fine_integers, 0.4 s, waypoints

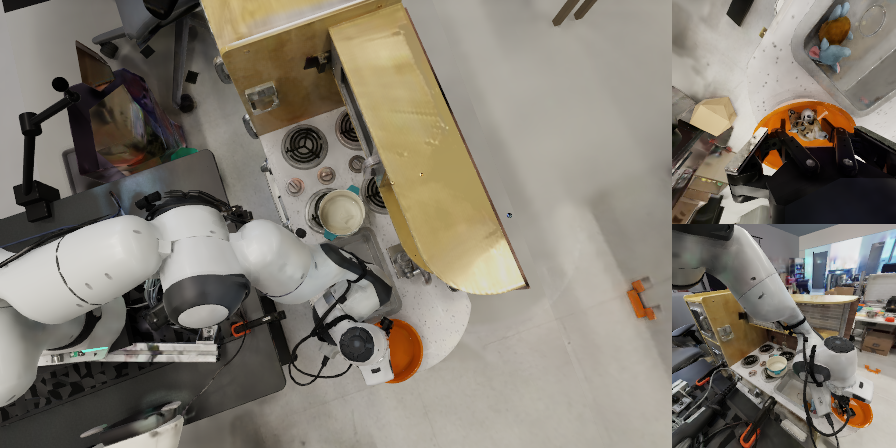R 590 -263 94, 19 -14 -97, 71 70 4, 59. Camera 511 -135 1370, 5 16 -99, 96 -30 0
58952,-26322,9397,11320,26835,-757,5909

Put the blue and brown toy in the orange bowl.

58897,-26193,13744,11254,26907,-716,5841
